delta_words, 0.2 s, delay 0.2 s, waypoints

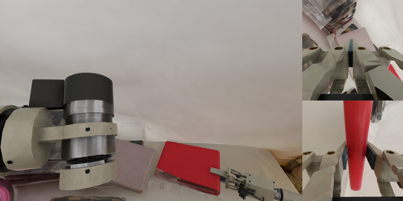R 249 571 281, -87 20 45, -18 -98 10, 27. L -161 400 253, -30 78 56, 65 -26 71, 0. Base. Camera 627, 0 60 80, 100 0 0

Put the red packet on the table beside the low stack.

R left 11 down 7 away 6 tipnear 6 tipright 12 open 36 L right 0 tipaway 0 B500500499
